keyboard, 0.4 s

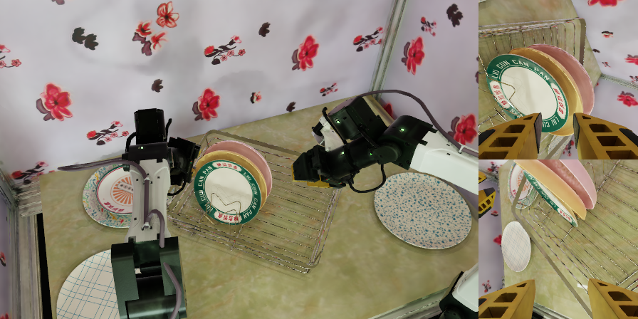R 136 712 602, -63 75 20, 77 59 25, 43. L -103 739 680, 36 68 64, 29 -73 62, 27. Camera 964, 0 73 68, 100 0 0

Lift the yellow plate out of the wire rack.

R> x1 L> d37 r8 w3 q1
